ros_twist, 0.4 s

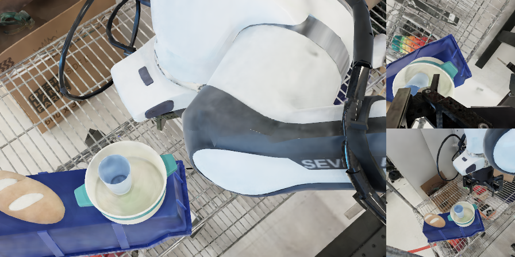R 566 164 272, 4 1 -100, -82 -57 -4, 88. Camera 340 332 864, 35 -26 -90, -60 -80 0

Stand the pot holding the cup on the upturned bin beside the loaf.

twist: {linear: {x: -0.001, y: 0.000, z: 0.000}, angular: {x: 0.00, y: 0.00, z: 0.00}}
gripper: {position: 0.088}
